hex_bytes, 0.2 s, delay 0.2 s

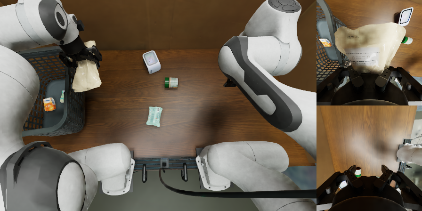R 285 575 340, 0 100 2, 2 2 -100, 85. L -293 555 364, 9 98 -15, 98 -6 19, 71. Camera 907, 0 94 33, 100 0 0

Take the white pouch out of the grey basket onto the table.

80080080080080080000080D8EEAE280C81087C2A2
